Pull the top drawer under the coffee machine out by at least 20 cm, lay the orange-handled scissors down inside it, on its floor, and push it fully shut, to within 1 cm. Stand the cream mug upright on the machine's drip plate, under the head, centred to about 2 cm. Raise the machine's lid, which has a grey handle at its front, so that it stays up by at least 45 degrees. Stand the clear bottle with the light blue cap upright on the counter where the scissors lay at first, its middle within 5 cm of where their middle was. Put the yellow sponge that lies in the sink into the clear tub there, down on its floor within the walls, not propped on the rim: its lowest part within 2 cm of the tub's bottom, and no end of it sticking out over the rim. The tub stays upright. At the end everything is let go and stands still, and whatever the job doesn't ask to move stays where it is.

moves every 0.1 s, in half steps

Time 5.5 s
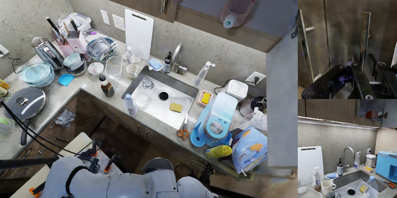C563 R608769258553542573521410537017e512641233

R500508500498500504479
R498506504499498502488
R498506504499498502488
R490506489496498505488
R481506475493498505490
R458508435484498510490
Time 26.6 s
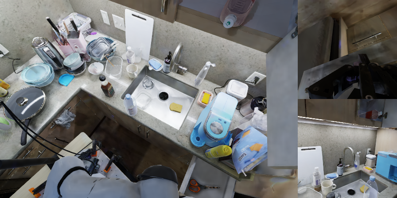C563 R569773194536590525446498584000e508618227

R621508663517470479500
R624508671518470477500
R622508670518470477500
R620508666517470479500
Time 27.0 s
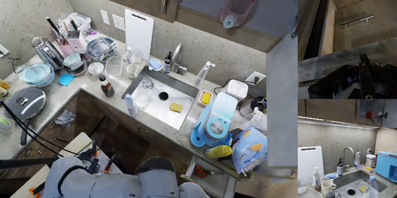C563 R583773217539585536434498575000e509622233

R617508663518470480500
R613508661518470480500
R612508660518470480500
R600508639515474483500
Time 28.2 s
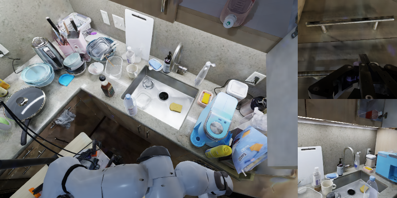C563 R606773254539576552419501559000e511635242

R521508521
R518508518
R513506515
R510502511
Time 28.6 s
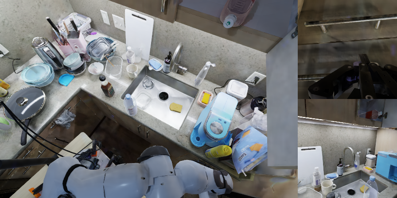C563 R608775255539575553420500560000e511637243

R506498510
R505494509
R504492506
R502490505
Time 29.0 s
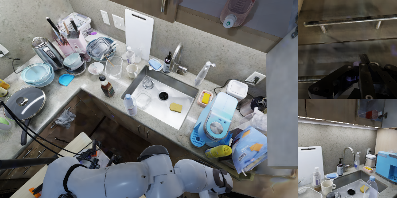C563 R608776256539575553420500559000e511638244

R502490505
R502490505
R502490505
R502490505
R502490505
R502490505
R496484494
R490476484
R468454456504504500500
R445430429508506502500
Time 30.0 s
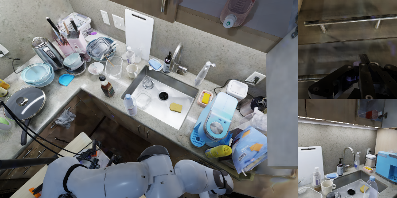C563 R608775255538575554419499559000e511638243

R413400418523516511500
R500500500500500500500
R500500500500500500500
R503506504
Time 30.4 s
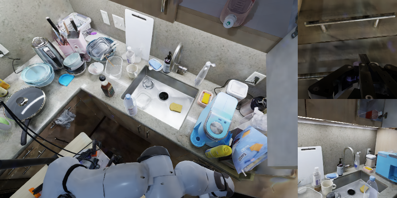C563 R607773254538574555420497559000e511636242

R502506505
R496508494
R489508481
R472508456
R457508428
R444492422504504502500
R431480418508508506500
R418446440520516514500
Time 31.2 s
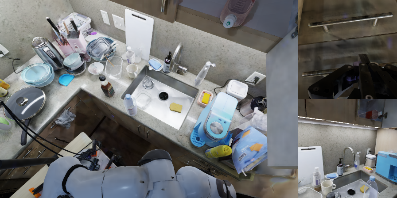C563 R605770249538571559421492560000e511632239

R409418467530522521500
R401386490541530531500
R391364505547536536500
R385352513552538539500
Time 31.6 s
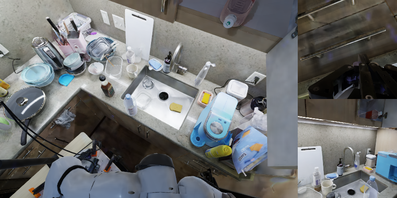C563 R600751250539560570431468566000e508618234

R380348518554538539500
R380350522555538542500
R383352526555540542500
R391354532555540542514
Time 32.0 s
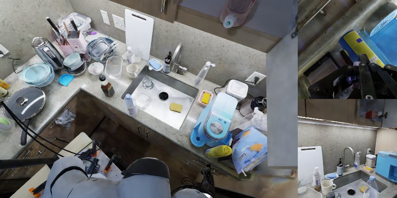C563 R590725257543543580451437560002e499599230

R398356537556542540511
R405358541556542540525
R409362543555542542516
R410364539555540542526
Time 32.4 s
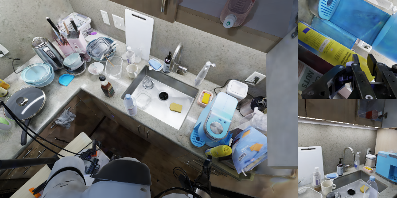C563 R584700266552524582475413542025e486584229

R413366538555540542518
R417378529550538539510
R420392524545536540500
R428430512531528533500
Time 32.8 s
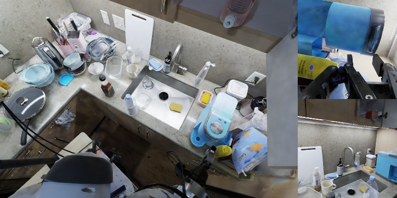C563 R579675273562509578494401516039e471572230

R435462502520522527500
R446504492507514521500
R456532485498510517500
R464548483493508514500
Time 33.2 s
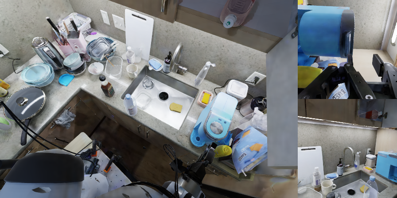C563 R575666275565504576500400506039e461567231

R470554483491508514500
R472554484491508514500
R472554484489506513500
R475544488491504509500
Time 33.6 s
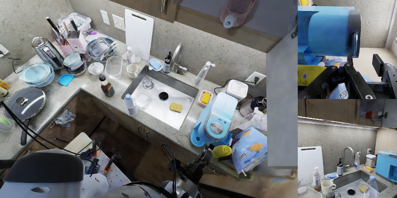C563 R573671274566508575504400508039e461567231

R485528490493504505500
R492512494
R499502497
hold
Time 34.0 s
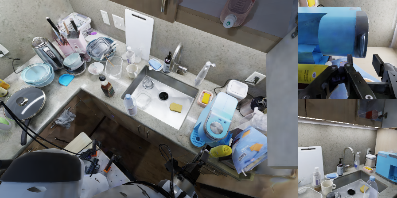C563 R571673273567512573507401510039e460567231

R502498496
hold
hold
hold
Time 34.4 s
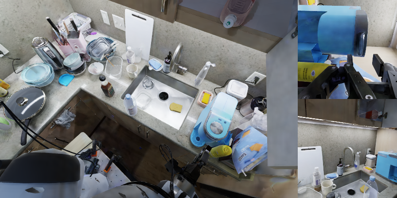C563 R571673273567512573506401510039e460567231

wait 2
R508502515504498497500
R517504530506498496500
R529504550512498494500
R541508566514498494500
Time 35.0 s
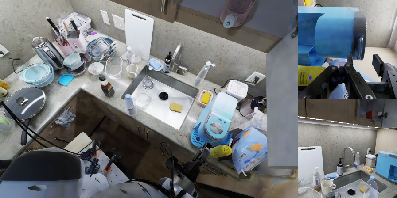C563 R572672276568509573504400508039e461567232

R545510564512498494500
R544512557507498495500
R534510536
R525506521
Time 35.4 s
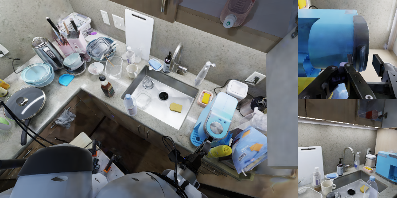C563 R576673284568506574503400505039e466570234

R520504510
R516502508
R514486507497498501500
R513474506493498505500
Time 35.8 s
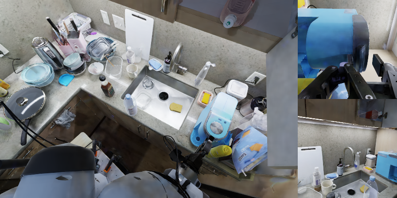C563 R577673284568505574502400505039e466570234

R512450508480498515500
R506428510469498523500
R506404516462498528500
R507386523459500529500
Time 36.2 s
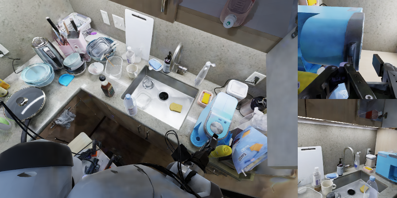C563 R579667285566524572512403521039e457566235

R512380535459500529500
R517382544460500527500
R526398548461502526500
R532414549464504525500
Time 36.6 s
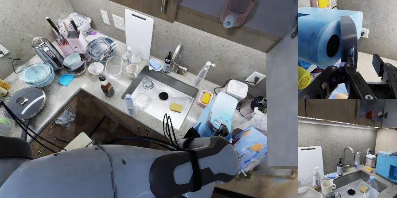C563 R581651291559548565524413542039e445563236

R537432547467506522500
R540442546470506521500
R538454541476506517500
R539462534481508513500
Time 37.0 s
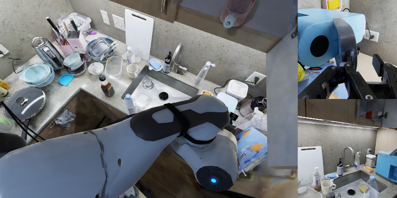C563 R584644298553564556532424556039e445563238

R533474523489508508500
R528482511496508505500
R522488504499508502500
R520490501500506500500
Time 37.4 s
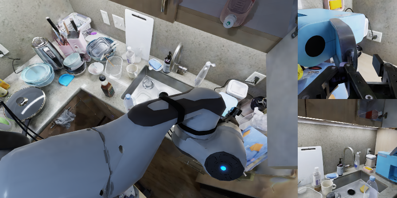C563 R586642300551567554535427558039e447563239

R518490500
R516490499
R516490499
R512492499
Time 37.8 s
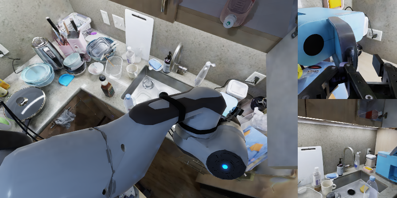C563 R587642300552567553536427558039e447564239

R507494499
R504496500
hold
hold
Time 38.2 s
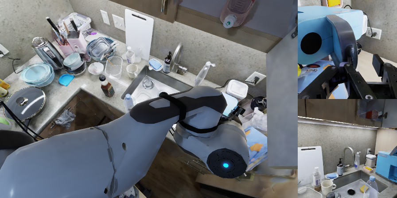C563 R588641300553567552536426557039e447564239

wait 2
R488492488
R480486477
R456472461498498499500
R432464447496496498500
R395480465492484498500
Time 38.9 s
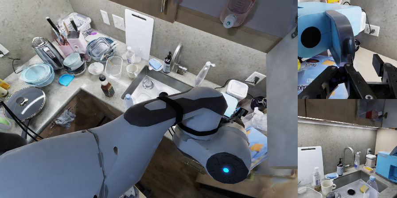C563 R587637297555566552535426558039e444563238

R363500485487474498500
R331528519478458494500
R311548542472448489500
R298562556467440486500
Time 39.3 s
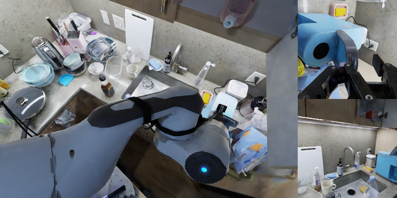C563 R569638302548569554520431569039e431562235

R293568560466438484500
R296570559464434483500
R300570557462432482500
R305570555461430479507
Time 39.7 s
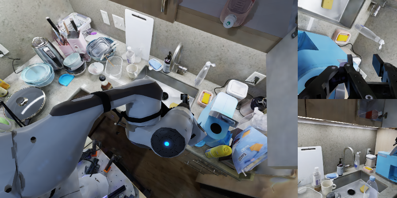C563 R542647315537574556490443582040e420562231

R310572553461428479507
R313572552459426478513
R317574548457426479508
R317574543457424479511
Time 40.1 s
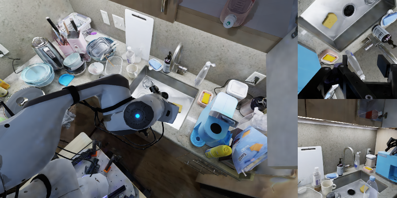C563 R516655329526581552455463581055e412563229

R319574539458424477505
R322574532458424477506
R324574529458426477500
R337570521459430480500
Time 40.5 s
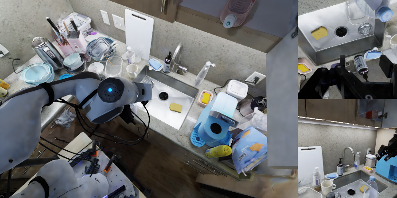C563 R489664340518588544424484563062e408565228

R350566517460434481500
R388554502468448484500
R423542494474462490500
R463530484482478496500
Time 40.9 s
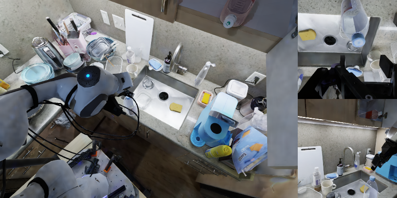C563 R471670345516592536410499544062e406565228

R486522478487488498500
R498518477488492501500
R501518476490494502500
R501518476490494502500
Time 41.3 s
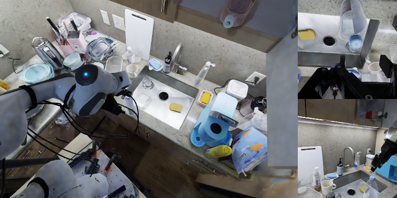C563 R470670345516592535409500542062e405565228

R501518476490494502500
R503514479493496501500
R505510485
R504506491
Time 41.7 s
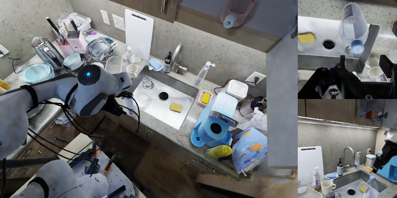C563 R470672343514594532408500540062e405565228

R501504494
R499502497
hold
hold
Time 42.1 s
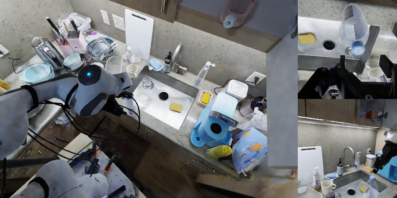C563 R470672342514594532408501539062e405565229

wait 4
R504516506
R506536514
R513568528
R518594542
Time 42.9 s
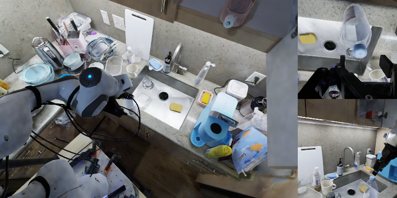C563 R471677343516594531408503539062e407565232

R515592543
R511580541
R506550534502502505500
R500524531
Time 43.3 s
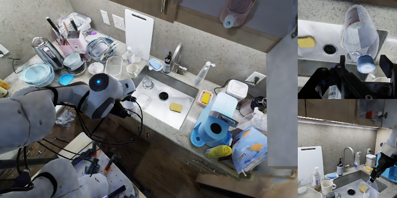C563 R473688345515594530408503539062e417563240

R500506529
R499498526
R498498523504502502460
R499500521504502502460
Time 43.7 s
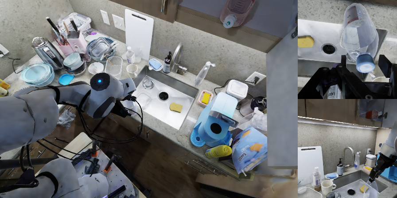C563 R473688346515594531408502539054e418563242

R498502517504502502460
R501502512502500501460
R499502506502500501460
R501500503500500500468
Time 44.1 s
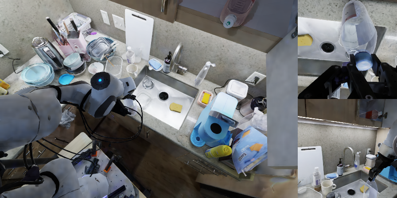C563 R473688348515594532408501540032e420563243

R511484496500500500469
R520466492500500500469
R528450489
R529436485
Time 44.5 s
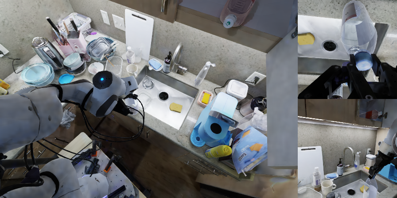C563 R476686349515593532409501541032e420563242

R518446486
R502460487
R490476489
R486486489
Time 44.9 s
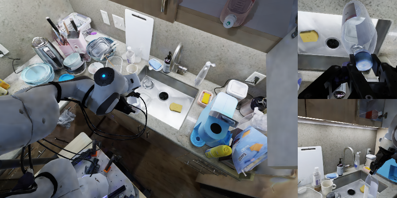C563 R479681348516593532409501542032e418563240

R486488489
R488488488
R492488489
R495490491
